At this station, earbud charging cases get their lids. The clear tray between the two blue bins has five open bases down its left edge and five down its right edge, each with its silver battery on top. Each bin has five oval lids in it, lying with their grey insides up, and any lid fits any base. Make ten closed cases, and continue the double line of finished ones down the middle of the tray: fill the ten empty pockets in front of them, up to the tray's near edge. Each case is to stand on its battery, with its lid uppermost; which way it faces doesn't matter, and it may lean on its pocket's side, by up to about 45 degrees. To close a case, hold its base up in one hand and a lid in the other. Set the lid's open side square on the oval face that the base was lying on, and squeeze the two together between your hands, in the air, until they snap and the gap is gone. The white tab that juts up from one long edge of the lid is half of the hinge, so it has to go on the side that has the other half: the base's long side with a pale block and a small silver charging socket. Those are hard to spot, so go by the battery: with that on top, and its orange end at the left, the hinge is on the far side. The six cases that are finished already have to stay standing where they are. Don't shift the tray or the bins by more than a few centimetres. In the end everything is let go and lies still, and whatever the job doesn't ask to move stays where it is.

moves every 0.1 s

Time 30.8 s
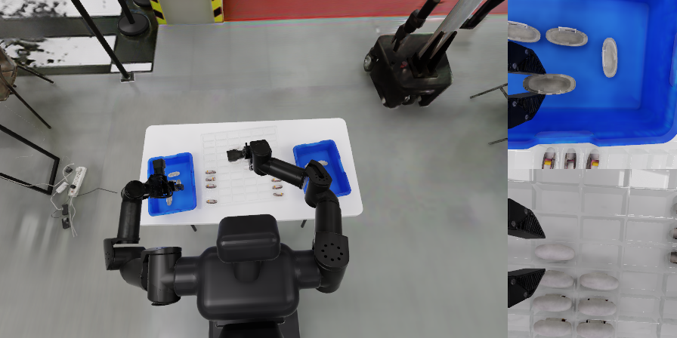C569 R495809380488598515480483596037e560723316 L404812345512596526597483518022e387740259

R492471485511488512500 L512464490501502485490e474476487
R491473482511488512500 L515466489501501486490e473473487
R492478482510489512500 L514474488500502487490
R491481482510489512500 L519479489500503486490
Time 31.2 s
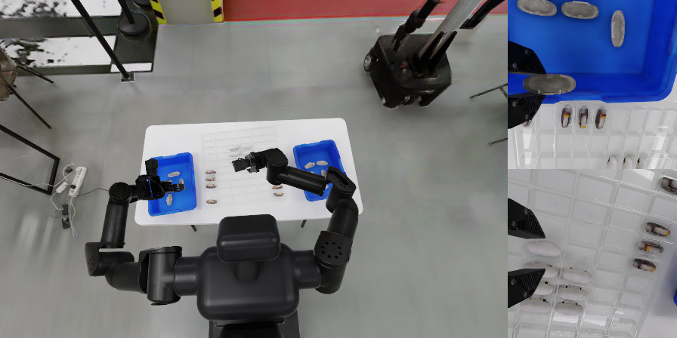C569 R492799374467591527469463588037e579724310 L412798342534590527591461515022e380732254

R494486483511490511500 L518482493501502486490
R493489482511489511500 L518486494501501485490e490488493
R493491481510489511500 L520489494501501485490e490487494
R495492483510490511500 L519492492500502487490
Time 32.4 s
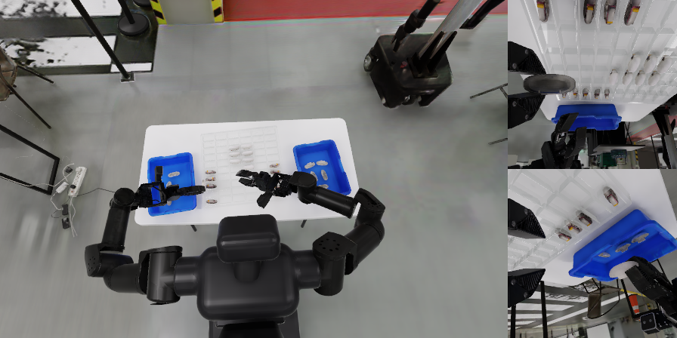C569 R481786354415542532471412539037e601726291 L442787336585547525547412505022e380733253

R489499487510490510500 L523498497501502486490
R485499486510489511500 L524497499501502485490
R482499488510489511500 L526497500500502485490
R482500490510490510500 L526496501500502485490e509508512
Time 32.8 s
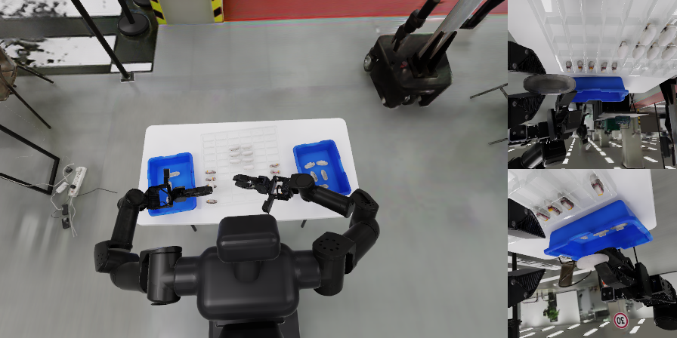C569 R476785348405523523482404520037e597729293 L452785336594527523527404503022e384737255

R481499492509490510500 L524496501501502486490e508506512
R483499496508492509500 L519500500501502489490
R486499499507494506500 L517499502500501490490
R487499498506494505500 L514499503500501492490
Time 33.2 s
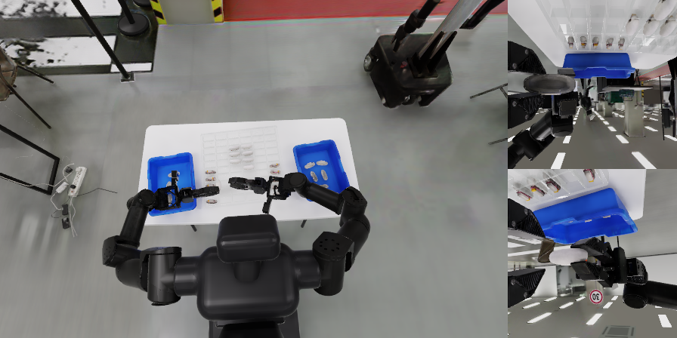C569 R470784346401509514492401508037e590733297 L460784336597511521511401501022e388740259

R487498499505495505500 L511499503501501493490
R488500500504496504500 L508498503501501494490
R489500499504496504500 L508499503500501495490
R491499500503497503500 L506499503500500497490
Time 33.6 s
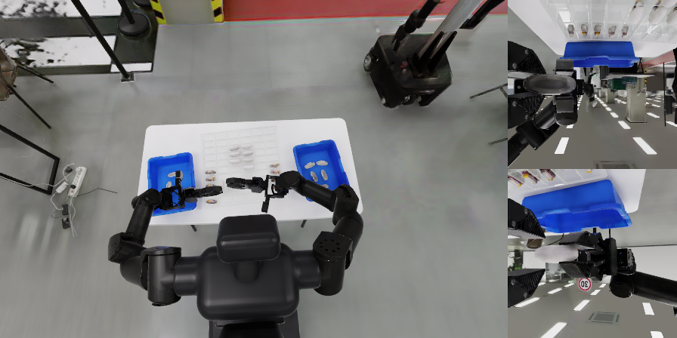C569 R467784345400502509498400501037e584734299 L463784336598503520503400501022e390742261

R491499500 L506499503e500499504
R490499500502498501500 L506499502500500498490e500499504
R490499499 L505500501
R493499500 L502500502
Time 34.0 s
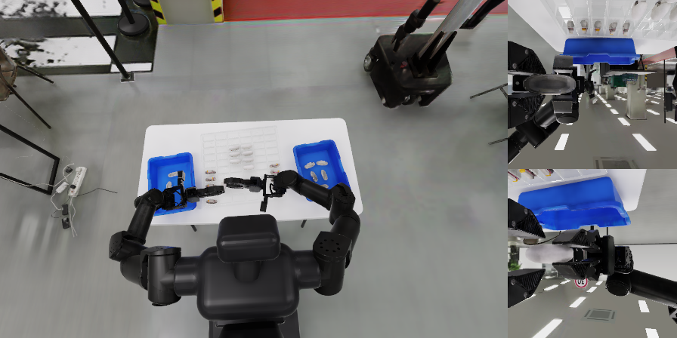C569 R465784346400501507499400500037e581735301 L465784336598501520501400501022e391742262

R496499500 L501499502
R496499499
R496499499
R496499499
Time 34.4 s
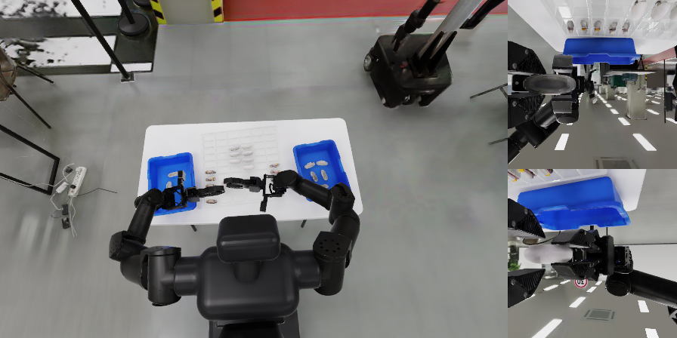C569 R464784345400501507499400500037e581735301 L465784337598501520501400501022e391742262

R497499500
hold
hold
hold
hold
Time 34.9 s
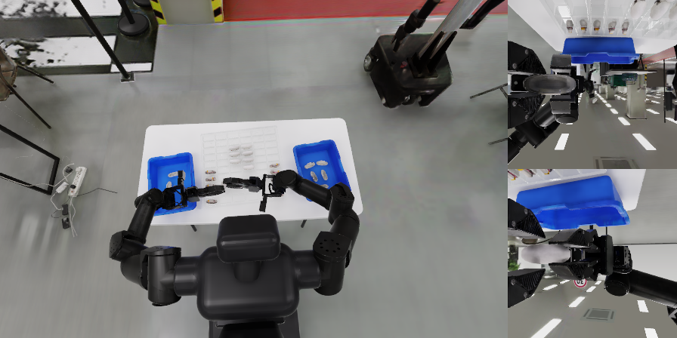C569 R464784345400501506499400499037e581735301 L465784337598501520501400501022e391742263

R500500498500500500463
R501500496500500500463
R501500496500500500474
R501500496499500500479
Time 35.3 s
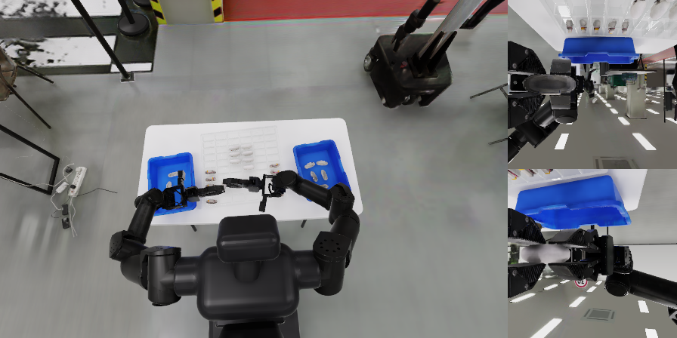C569 R464784345400501507499400499022e581735301 L465784337598501520501400501022e391742263

R501500497499499500479
R501500497499499501479
R501500497
R500499497
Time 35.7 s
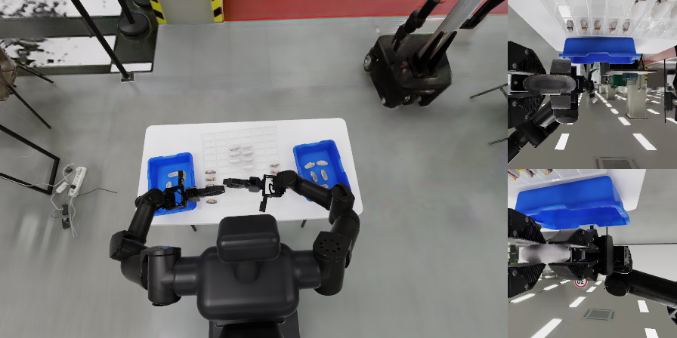C569 R464784345400501507499400499022e581735301 L466784337598501520501400501022e391742263

R500499498
R500500498
R500500498
R500500498
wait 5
R501500498 L497501501501500500514
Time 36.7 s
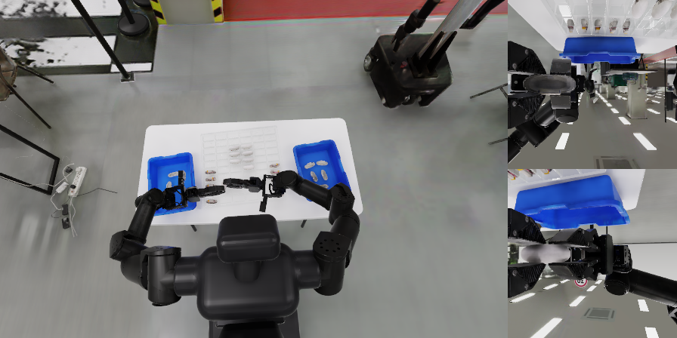C569 R464784345400500506500400500022e581735300 L465784336598500519500400501023e391742263

R503500498 L496501500501501501512
R508501500499500499490 L491502500504504505509
R513502502497501499490 L488502498507508508500
R515503505490501499490 L487502498509511511500
